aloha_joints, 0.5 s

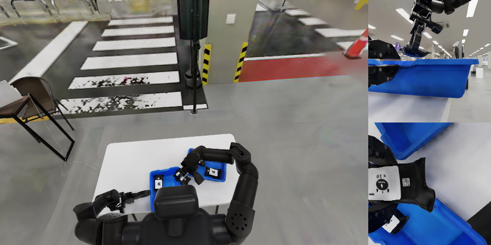R joints -90 -32 105 -97 60 -48 28, 396 -18 114, 8 31 -95, -69 70 18, 67. L joints -32 53 -69 -56 -85 -41 77, 314 209 75, 20 -98 0, 0 0 -100, 10. Camera -94 -43 1268, 66 -2 -75, -6 -100 -2
[-0.564, 0.924, -1.209, -0.976, -1.488, -0.707, 1.338, 0.10, -1.563, -0.560, 1.825, -1.693, 1.045, -0.840, 0.488, 0.64]

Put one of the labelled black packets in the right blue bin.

[-0.564, 0.924, -1.209, -0.976, -1.488, -0.707, 1.338, 0.00, -1.654, -0.605, 1.891, -1.624, 1.558, -0.925, -0.087, 0.25]
